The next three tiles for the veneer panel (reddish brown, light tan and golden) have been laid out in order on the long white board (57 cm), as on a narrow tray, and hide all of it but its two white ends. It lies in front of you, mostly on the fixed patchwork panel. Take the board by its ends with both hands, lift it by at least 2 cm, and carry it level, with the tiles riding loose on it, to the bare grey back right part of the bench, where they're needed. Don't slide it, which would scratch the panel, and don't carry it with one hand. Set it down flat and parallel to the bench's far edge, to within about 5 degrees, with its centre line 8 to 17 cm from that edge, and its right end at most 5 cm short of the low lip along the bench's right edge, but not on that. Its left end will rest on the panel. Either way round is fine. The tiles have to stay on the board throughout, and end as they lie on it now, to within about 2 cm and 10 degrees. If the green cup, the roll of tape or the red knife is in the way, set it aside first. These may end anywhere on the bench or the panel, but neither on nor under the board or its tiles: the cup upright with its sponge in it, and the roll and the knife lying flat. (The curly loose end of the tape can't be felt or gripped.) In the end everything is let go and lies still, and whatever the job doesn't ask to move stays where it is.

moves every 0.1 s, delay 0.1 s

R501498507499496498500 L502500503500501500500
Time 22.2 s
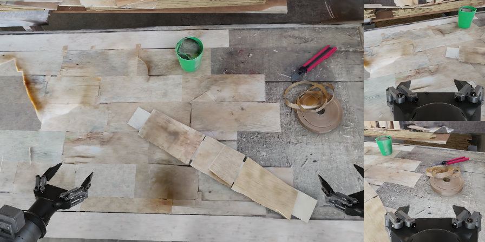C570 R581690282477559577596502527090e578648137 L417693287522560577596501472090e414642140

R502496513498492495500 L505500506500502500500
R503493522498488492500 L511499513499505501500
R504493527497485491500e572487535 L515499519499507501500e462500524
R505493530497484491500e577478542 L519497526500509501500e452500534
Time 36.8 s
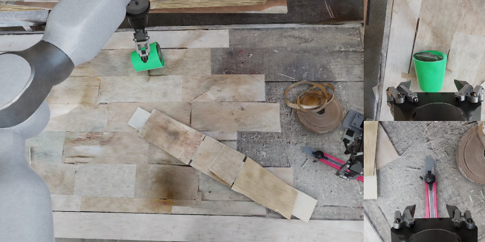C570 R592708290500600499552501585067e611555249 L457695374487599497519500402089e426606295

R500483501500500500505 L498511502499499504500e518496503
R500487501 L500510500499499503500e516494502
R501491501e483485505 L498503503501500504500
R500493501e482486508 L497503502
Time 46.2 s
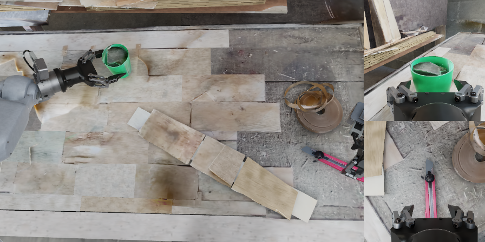C570 R592699289500600499552501585073e602545248 L437704372584531545547500412089e381635257

R497500497 L472489485
R496500496 L470488485
R493501494500500499500e493496504 L475491480500504504500
R491501492499500498500e491496505 L480495475501507508500
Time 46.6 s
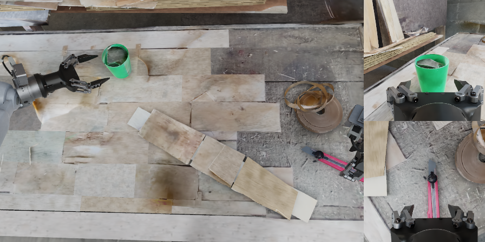C570 R590700288500600499552501585073e602545248 L426701365584533544547500411089e376631252

R487502487 L488497472501510511500
R486503486 L495500469501512513500
R484503485499499499500 L503500469501513513500e488487486
R484502485e488496508 L506501468501513514500e489488485
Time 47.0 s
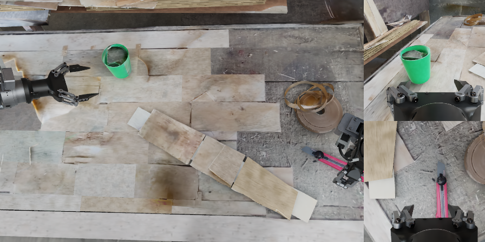C570 R586701284502600498552500585073e600544249 L421701353582547532533508406089e371625247

R483502484498500499500e486496510 L509499475501513513500
R484503483 L510498482501513513500
R483503484499499498500 L513498484501513513500
R483503483 L512500483501513514500
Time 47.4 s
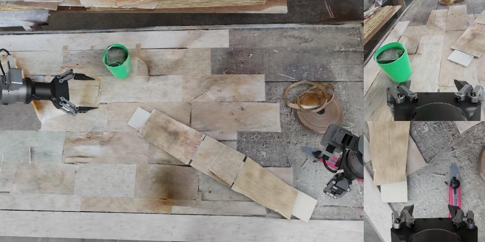C570 R580702278504600497553500585073e596543252 L423703344575564518513513402089e368620244

R483503483498499499500e485498512 L514500483501513514500
R484503483e482497513 L516499483501513514500
R484503485499499499500 L517499484501513514500
R483503484499500499500 L518500485501513513500
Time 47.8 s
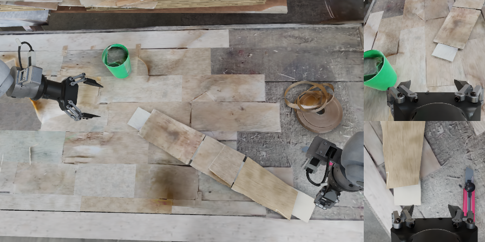C570 R574703272506600496552500585073e591542256 L427704337561579506493513401089e368617246

R484503484499499499500 L521500487501514513500
R485503485498499499500e485501512 L522501487501514514500
R486502486e483500512 L526500489501513514500
R488501490499499499500 L528500489501513513500
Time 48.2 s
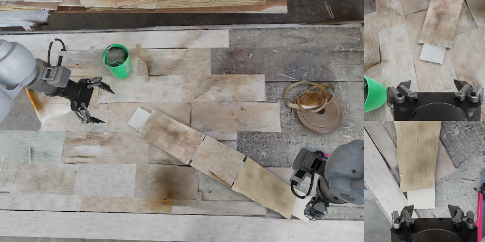C570 R568704266507600495553501585073e587543259 L434705332543590497473510404089e370615250

R493501493 L521499493501509507500
R496501495 L517500496500507506495
R497501496 L513502497500506508495
R496501496 L520500497500507507500
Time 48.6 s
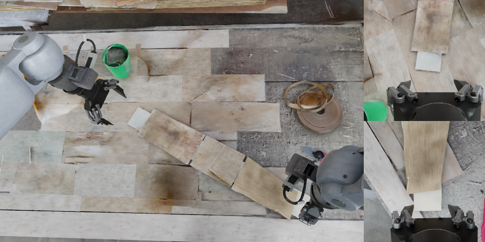C570 R565704264508599494552501585073e584543262 L441706330530595493460506408087e374615256

R497500497 L514500497500506505500
R498500498e494499503 L508499498500504503500
Re494499503 L506500498500503503500
R499500499 L507500499500503503500e506491509
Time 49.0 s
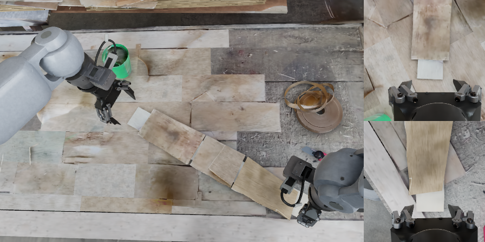C570 R564704263508599494552501586073e583543262 L446706330523597491454503411085e377615262

R499500498 L509500499500503503500e507489510
R499500498 L506499500500502503500
L507500499500503503500
R499500499 L507500499500503503500
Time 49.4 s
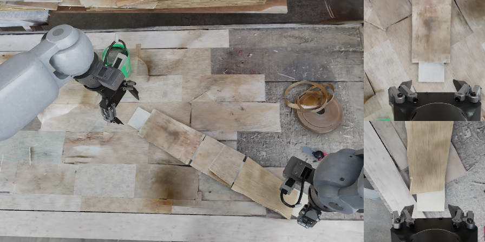C570 R564704262508599494552501585073e582543262 L448706330519598490451501413085e380612265

L506500499
L502500499e502491503
L500500500e500491502
hold
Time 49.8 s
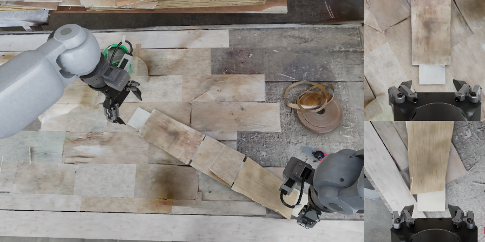C570 R564704262508599494552501585073e582543262 L449706329517598490450500414085e381611267

L502499500
hold
hold
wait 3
R501506500500500499508 L502507498500500500489
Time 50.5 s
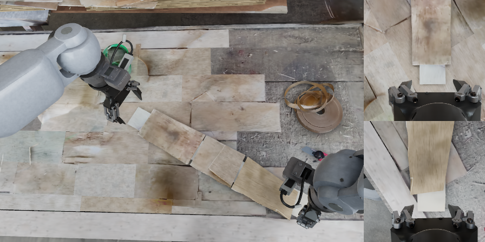C570 R564704262508599494552501585073e582543263 L450706329517598490449500414085e381610267

R502510500500500499508 L503513497500500500489
R502510500500500500506 L502516496500500500492
R502508501 L501514497
R502507500 L501511498
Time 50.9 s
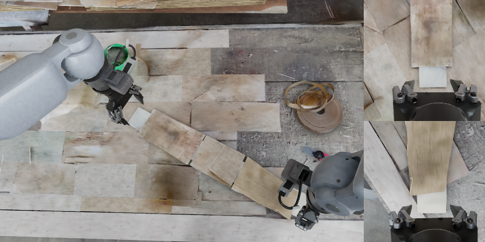C570 R564708262509599494552501586080e582546266 L451710329517598490449500414074e382611268

R502504501 L501507499e502495503
R502504501 L500506499e502494503
R501505501 L499505500
R501506500e507508503 L500506500
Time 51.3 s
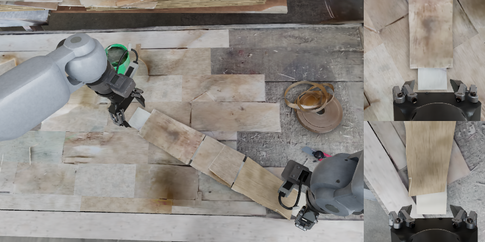C570 R565710262509599494552501586081e583548267 L451713328517598490449500414074e382611268

R501506501e508508503 L501506500
R501506500 L501507499
R502504501 L500505499
R501501501 L499503500
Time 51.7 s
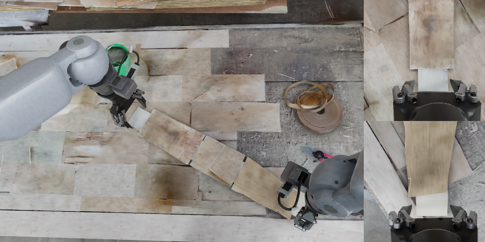C570 R565712262509599494552501585081e584551269 L452715328517598490449500414074e383611269

hold
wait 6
R501499502500500500492 L500499499
R501497502500500500492 L500497499
R502498502500500500486 L500497500500500500492
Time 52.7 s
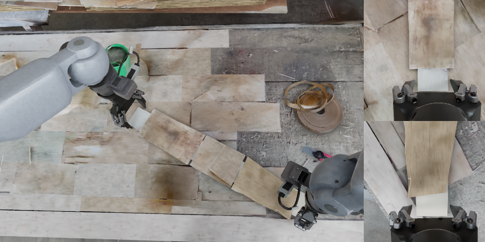C570 R565712262508599494552501585078e584551269 L452715328517598490449500414074e383611269

R501499499500500500490 L499498500500499500492
R500499498500500500476 L499498500500499500476
R501500499500500499480 L499498500500500500480
R501500500500500499484 L500499501500500500486
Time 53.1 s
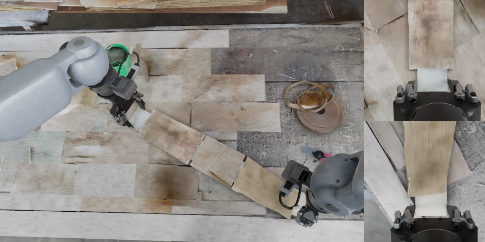C570 R565711262508599494552501586065e585550268 L451715328517598490449500414063e383611268

R501500500500500499484 L500499500500500500486
R501500500500500500484 L500499500500500500486
R501498500 L500497500
R501495500 L500494500
